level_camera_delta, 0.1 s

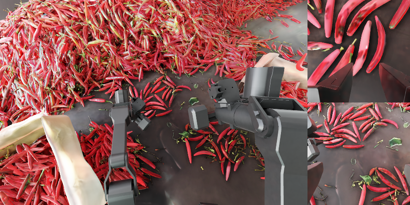R 170 388 244, -24 74 63, 95 4 31, 86. L -73 673 378, 31 83 47, 73 11 -67, 27. Camera 753, 0 83 56, 100 0 0

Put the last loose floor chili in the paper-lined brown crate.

R500500500 L544528509498506498501
